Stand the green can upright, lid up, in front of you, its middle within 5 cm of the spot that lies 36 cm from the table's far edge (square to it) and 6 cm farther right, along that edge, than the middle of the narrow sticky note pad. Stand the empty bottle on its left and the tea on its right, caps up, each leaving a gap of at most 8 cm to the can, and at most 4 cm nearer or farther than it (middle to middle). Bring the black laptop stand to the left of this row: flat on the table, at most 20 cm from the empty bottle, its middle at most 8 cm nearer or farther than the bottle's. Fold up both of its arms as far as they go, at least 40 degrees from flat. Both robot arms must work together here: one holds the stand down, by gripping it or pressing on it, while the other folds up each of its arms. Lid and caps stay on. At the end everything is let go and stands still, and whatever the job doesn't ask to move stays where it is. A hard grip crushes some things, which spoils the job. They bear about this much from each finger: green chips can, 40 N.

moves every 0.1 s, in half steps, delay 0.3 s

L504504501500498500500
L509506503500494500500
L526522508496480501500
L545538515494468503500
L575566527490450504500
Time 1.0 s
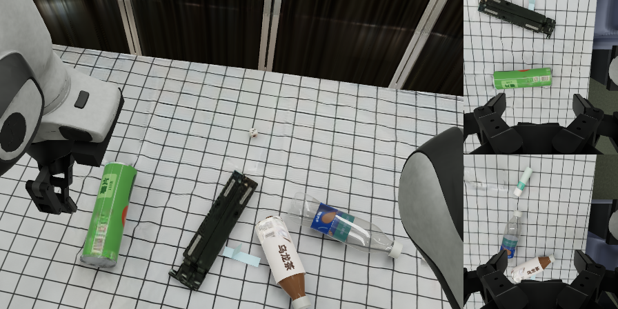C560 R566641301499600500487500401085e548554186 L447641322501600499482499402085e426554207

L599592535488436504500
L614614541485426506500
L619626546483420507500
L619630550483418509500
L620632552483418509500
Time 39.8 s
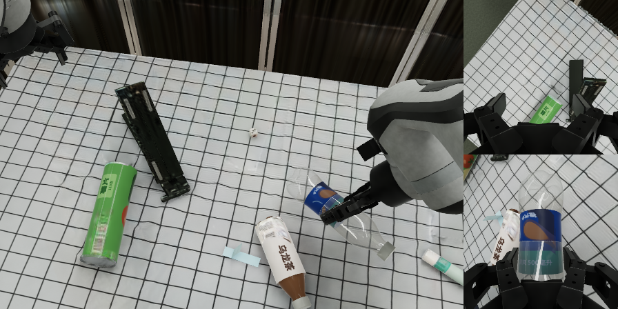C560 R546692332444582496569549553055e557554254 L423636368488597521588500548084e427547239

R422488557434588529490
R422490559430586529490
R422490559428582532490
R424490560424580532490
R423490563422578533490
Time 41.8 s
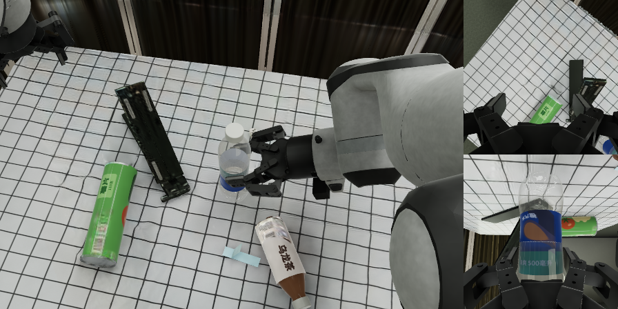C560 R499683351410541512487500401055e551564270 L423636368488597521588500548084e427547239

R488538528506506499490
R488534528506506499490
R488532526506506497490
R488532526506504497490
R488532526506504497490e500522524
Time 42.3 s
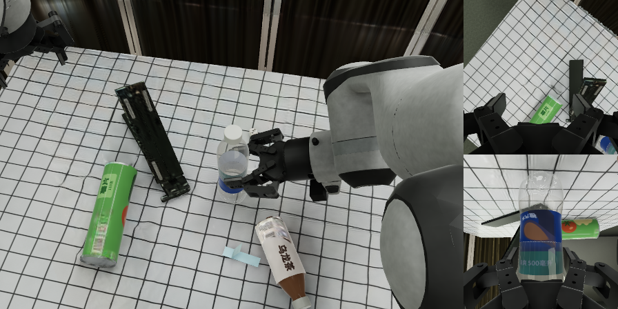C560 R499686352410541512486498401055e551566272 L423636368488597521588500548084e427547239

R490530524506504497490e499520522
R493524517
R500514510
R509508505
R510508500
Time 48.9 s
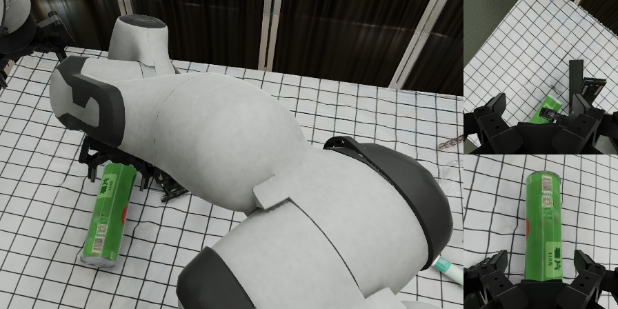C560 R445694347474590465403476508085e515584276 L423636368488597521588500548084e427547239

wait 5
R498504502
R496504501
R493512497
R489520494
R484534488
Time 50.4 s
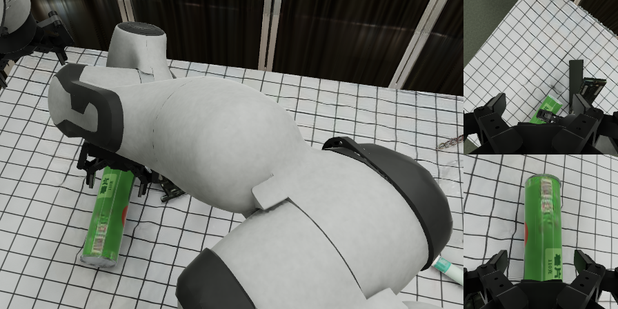C560 R443696344474590465403475508085e515584275 L423636368488597521588500548084e427547239

R477556496
R480548499
R482534503
R485526504e470522491
R485518506e472518490
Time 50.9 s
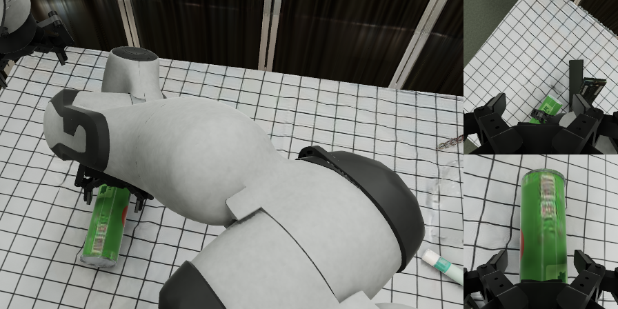C560 R441705340475590465403476508085e511586275 L423636368488597521588500548084e427547239

R487516506
R487514506
R488512504
R489512506
R489512506
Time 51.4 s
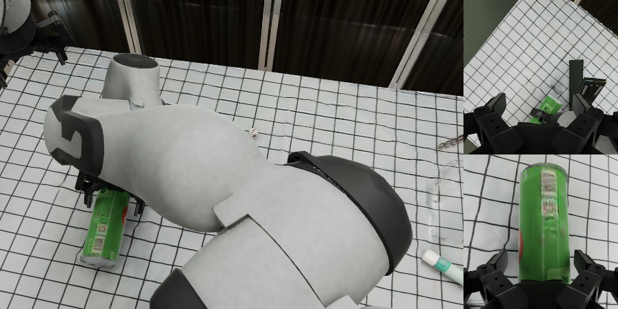C560 R440707340474590465403476508085e509588274 L423636368488597521588500548084e427547239

R491512506
R491510506
R491506507
R493502507
R495500507
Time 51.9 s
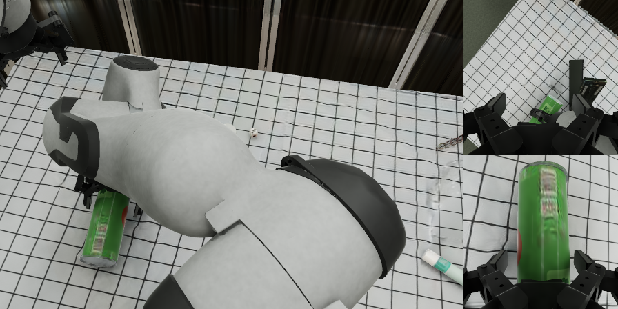C560 R440708340474590465403475508085e508588274 L423636368488597521588500548084e427547239

R499498504
hold
hold
R502498498
R504498497
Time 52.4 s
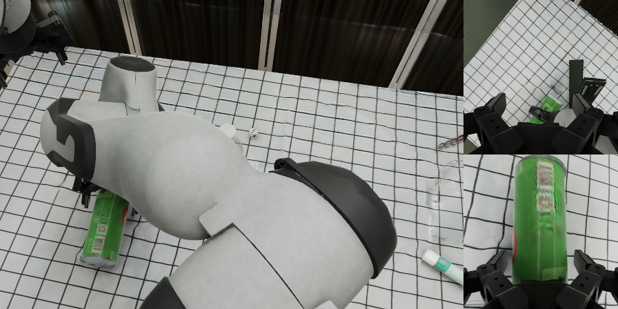C560 R438709341474590466403475507085e507590274 L423636368488597521588500548084e427547239

R504498497
R504498497
R502498498
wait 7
R500498498500500500460
R500498498500500500460
R500498498500500500460
R500496498500500500460
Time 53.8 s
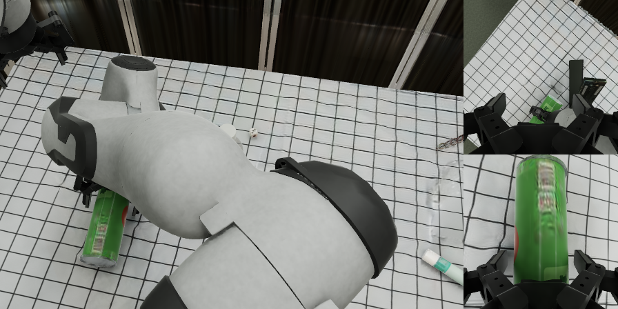C560 R439709341474590466403475508085e507590274 L423636368488597521588500548084e427547239

R500498498500500500460
R500496498500500500460
R500486498500500500460
R500474498e494488485
R500442500e498470476
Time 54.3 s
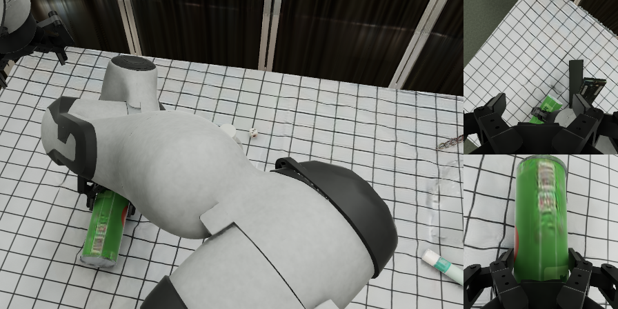C560 R439709341474590466403475508065e507590274 L423636368488597521588500548084e427547239

R502410500
R500402500
R500406498
R503438493
R507468493
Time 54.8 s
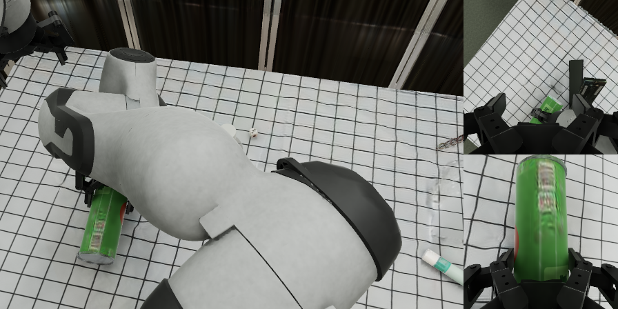C560 R438704341474590465404475507065e507588273 L423636368488597521588500548084e427547239

R511492490501504494490
R511502490501504494490
R511502490501504494490
R509498493501504494490
R507496493
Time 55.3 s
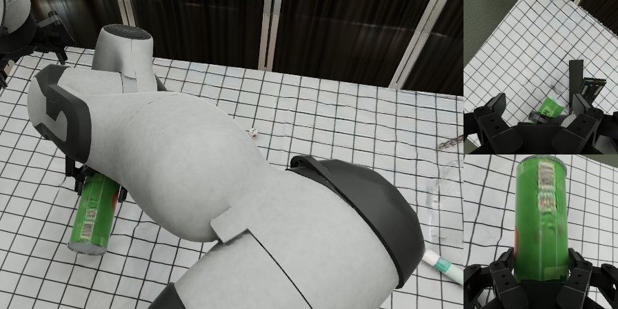C560 R437694342472589465404472506065e509583271 L423636368488597521588500548084e427547239

R503494495
R504492497
R504494499
R504498501
hold
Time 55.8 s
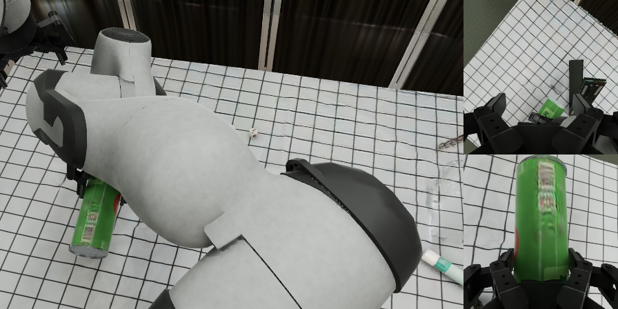C560 R438694340474590465404475508065e508583270 L423636368488597521588500548084e427547239

R501504504
R499504504
R498504502
R498502502
hold
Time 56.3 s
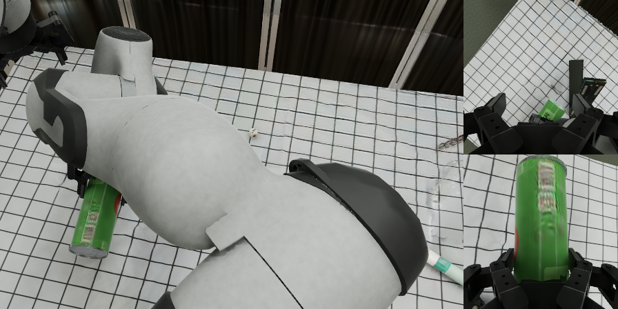C560 R439693340474590465404475508065e509582269 L423636368488597521588500548084e427547239

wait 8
R500498502
R498494502
R502474500500498502490
R508456497
R524422482500492510490
R539394466500486514490
R571374438500478524490
R596364418501470530490
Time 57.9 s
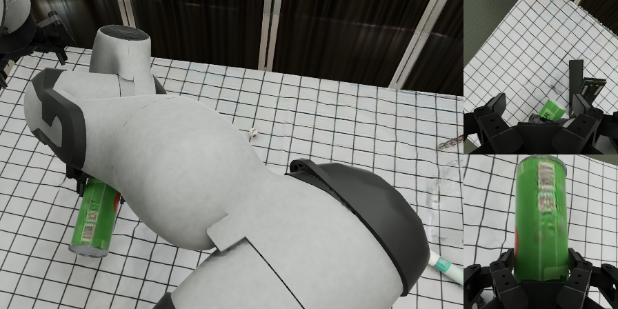C560 R438692341474590466404475507065e510580268 L423636368488597521588500548084e427547239

R623366404502464540490
R638372397505462546490
R649384402511460555490
R651394407516460562490
R656408421525460571490
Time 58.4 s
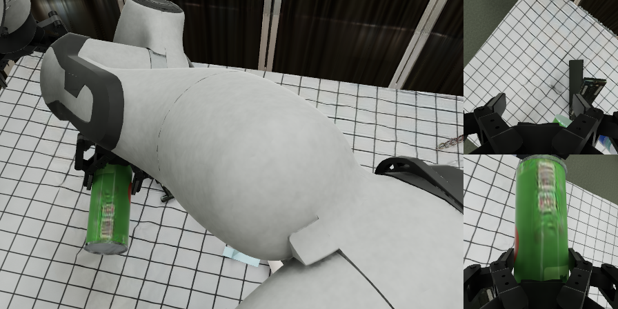C560 R450672334467588466408462491065e522566260 L423636368488597521588500548084e427547239

R658418435534460576490
R661436454545462578490
R661448471555466578490
R657468494565470577490
R651484511572474574490
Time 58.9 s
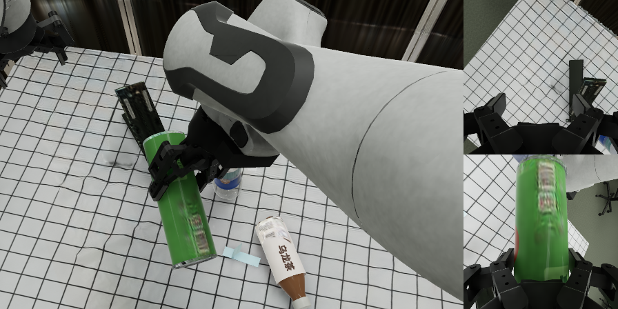C560 R477657325449579466430439463065e542552245 L423636368488597521588500548084e427547239

R641504533579480566490
R633520550583484562490
R620540570583490552490
R611562588582494544490
R595586602576498533490
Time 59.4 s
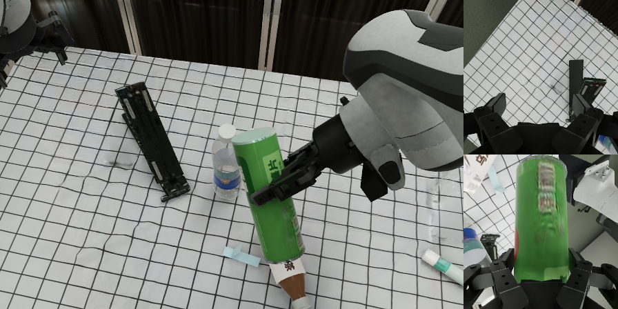C560 R513654325422561484472444422065e556549238 L423636368488597521588500548084e427547239

R584598612571498525490
R554598609557498517490
R528590601547498515490
R491572582532498511490
R462554567524498508490
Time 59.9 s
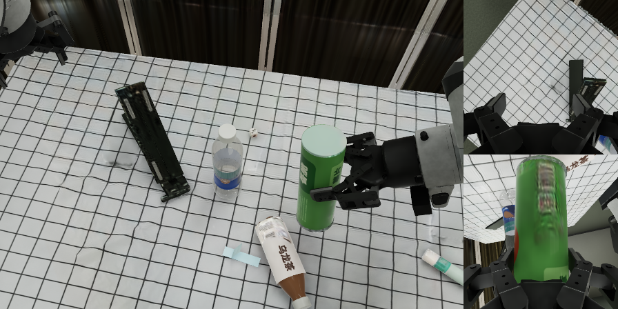C560 R534666337411544509482484403065e556554253 L423636368488597521588500548084e427547239

R441538552515498508490
R434526545513500508490
R443524539511502506490e486524527
R453528536511502502490e486522527
R469528533509504503490
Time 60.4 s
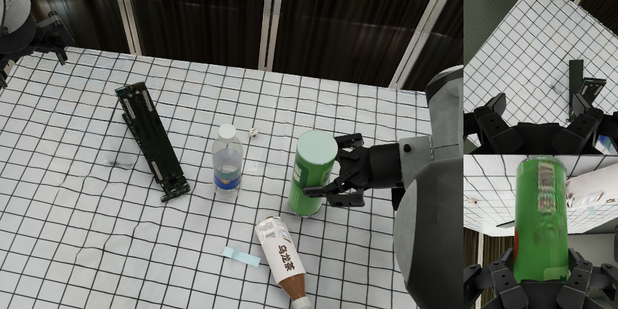C560 R532681346409539513485497401065e552564270 L423636368488597521588500548084e427547239

R485526533509504503490
R497522533509506503490
R505518532509506503490
R505512532509506503490
R505508530511504504490
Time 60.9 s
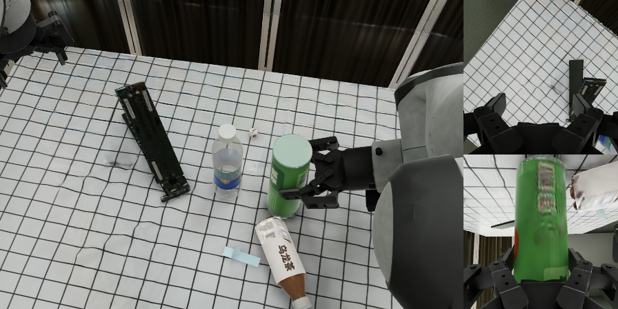C560 R523685347409539512486497401065e550566273 L423636368488597521588500548084e427547239

R503504532511504504490
R503504530509504505490
R503504530509504505490
R503504530509504505490
R505504530509504505490
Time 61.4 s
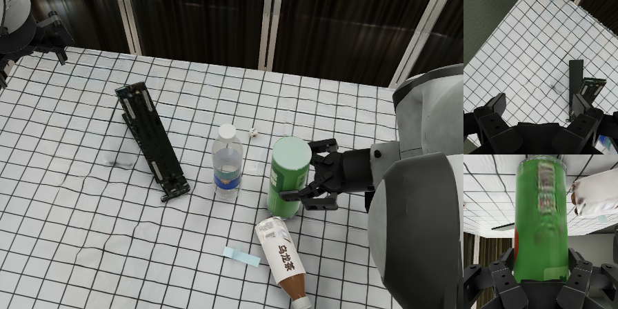C560 R523687347409539512486498401065e550568274 L423636367488597521588500548084e427547239

R504504524507504503490
R502502516
R502502510
R501502506
R501502504
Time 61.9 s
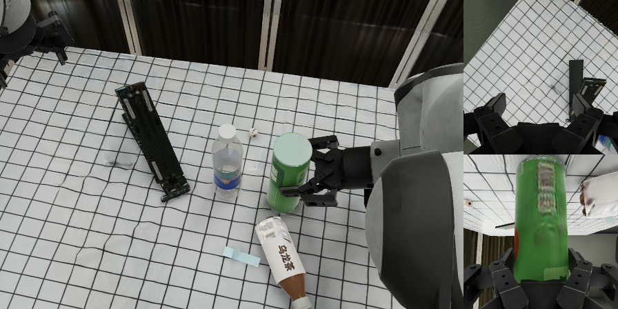C560 R523687349409538515484500401065e550569275 L423636368488597521588500548084e427547239

hold
hold
hold
hold
R500502498500500500520
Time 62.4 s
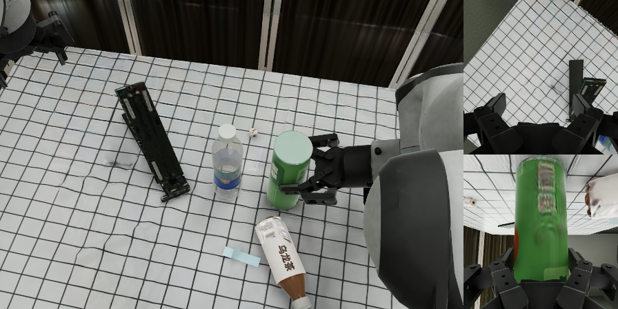C560 R524687351408537516484501401065e550569276 L423636368488597521588500548084e427547239

R500502498500500500520
R499502496500500500520
R499500494500500500515
R501496492
R503492491
R519484489
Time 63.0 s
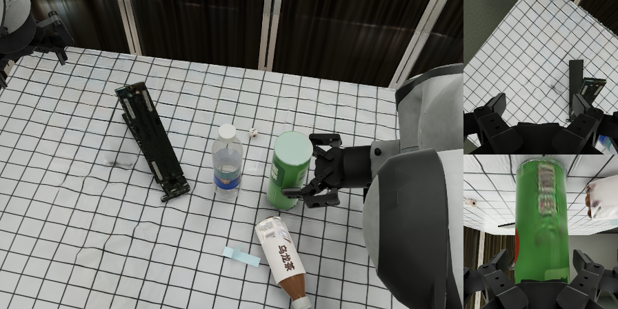C560 R524688351408537516483501401084e550569276 L423636367488597521588500548084e427547239

R532478487
R556468483
R573458476
R579450463494502499500
R578446455491506497500
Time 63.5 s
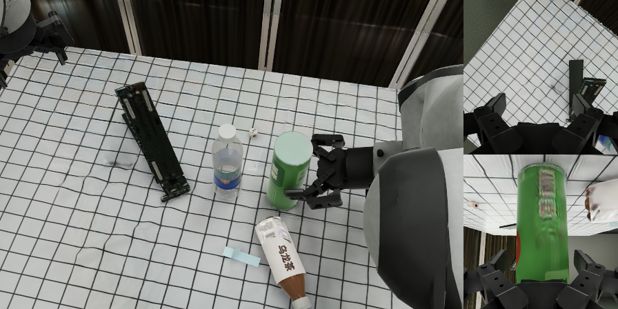C560 R526688351409537517482502402085e550570276 L423636367488597521588500548084e427547239

R553446435479520493500
R523446415466536491500
R488458386451554485500
R460466365442566481500
R438474350438576477500
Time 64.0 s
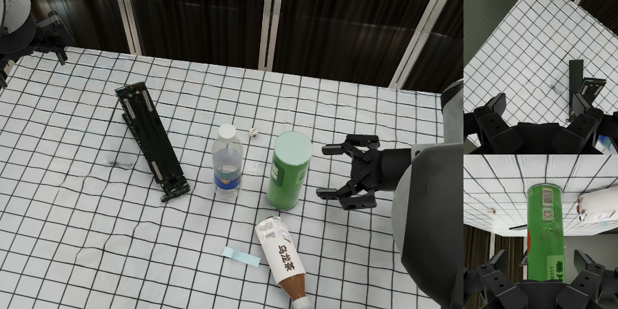C560 R541685349411539522475499403085e554567272 L423636367488597521588500548084e427547239

R426482340436582478500
R428494339439582475500
R435508344443578473500
R451522366453566473500
R464536388460554476500
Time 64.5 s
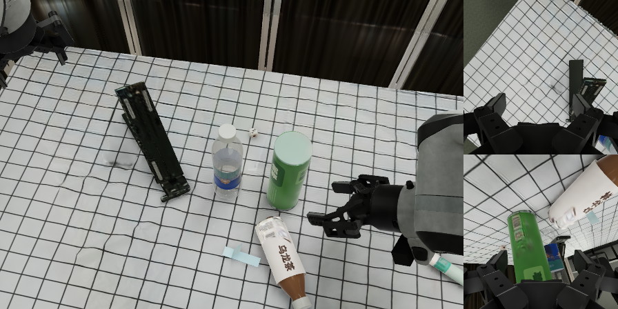C560 R538687332434564539435476428085e554552248 L423636367488597521588500548084e427547239

R480540422473538482500
R494540448480526487500
R505532469487514492500
R511526480491508493500
R510516488495504495500
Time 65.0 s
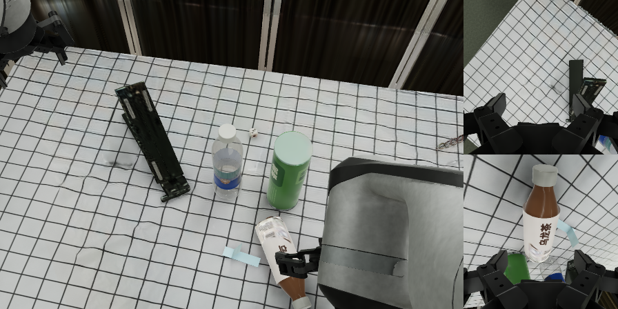C560 R528692314459582541411474462085e553548233 L423636367488597521588500548084e427547239

R507508493497504494500
R505504493
R505502493
R505502491
R505502491
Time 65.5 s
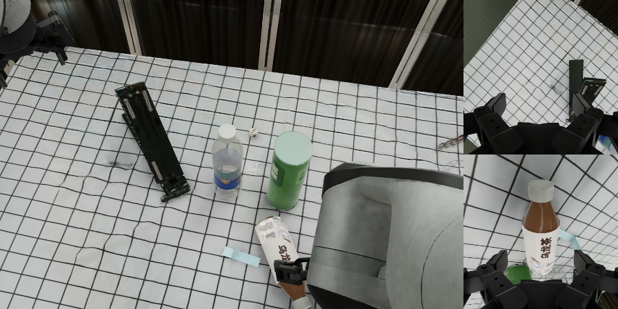C560 R528696311463584539409474469085e550548236 L423636367488597521588500548084e427547239

R505502491
R501500492
R499500494
R499500494
hold
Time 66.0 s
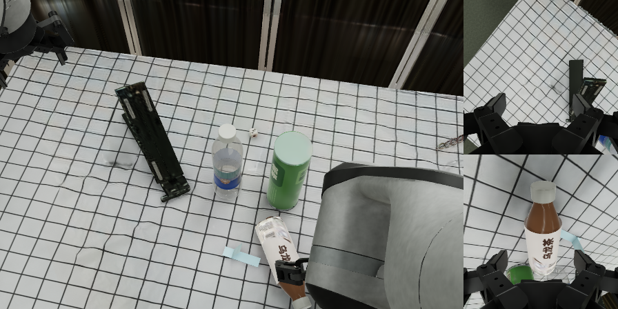C560 R529696311464585539408475470085e550548237 L423636367488597521588500548084e427547239

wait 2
R500500498
R498502500
R492512503
R489522508
R480538515
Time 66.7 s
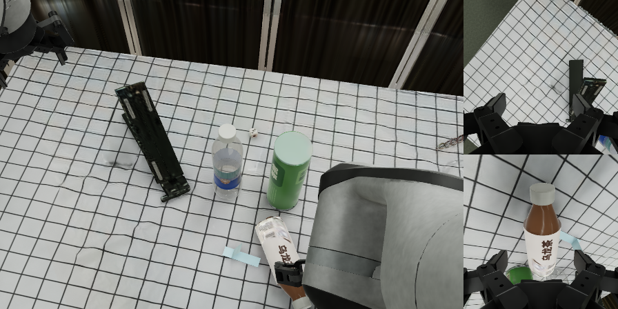C560 R529696310465585539408476470085e550548236 L423636367488597521588500548084e427547239

R474550526
R469560533
R467566538
R471562535
R475554532
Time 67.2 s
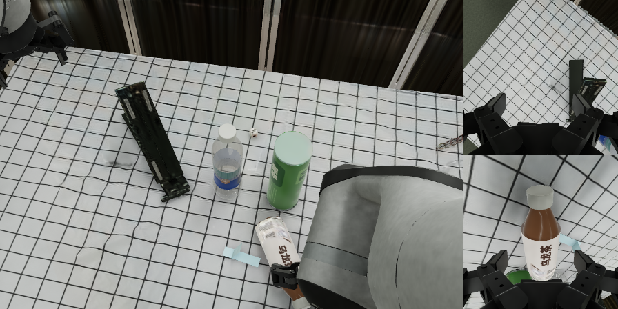C560 R527700310465585539407476471085e547550240 L423636367488597521588500548084e427547239

R482540525
R485526523
R489512518
R488504516
R488500514
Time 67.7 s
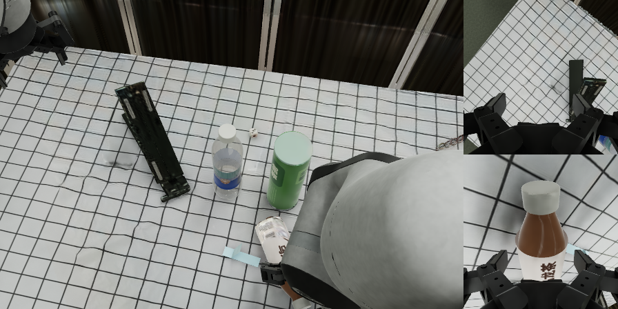C560 R524709314466586538407477471085e539554251 L423636367488597521588500548084e427547239

R488500512
R490500512
R491500509
R495502507
R499504504
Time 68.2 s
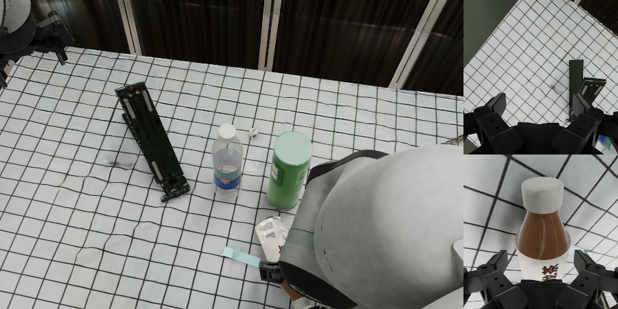C560 R524710315466586538407477471085e538555252 L423636367488597521588500548084e427547239

R500504502
hold
hold
hold
hold
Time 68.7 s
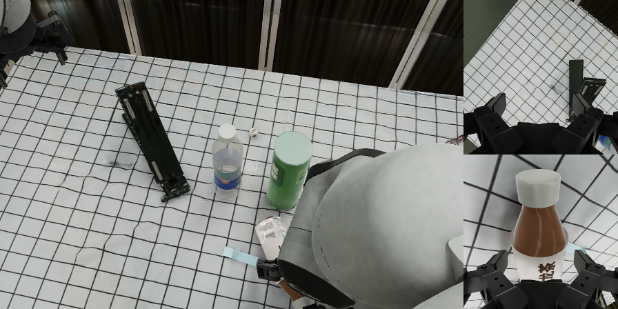C560 R522710316465585538408476470085e538556253 L423636367488597521588500548084e427547239

hold
hold
hold
hold
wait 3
R500498500500500500460
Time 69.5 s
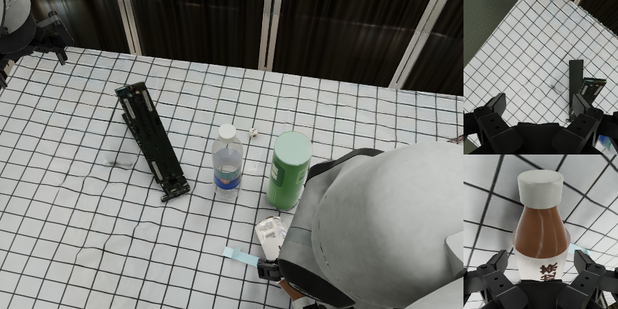C560 R523710316465585538408476470085e538556253 L423636367488597521588500548084e427547239

R500496500500500500460
R500496500500500500460
R500496500500500500460
R500496500500500500460
R502496498500500500460
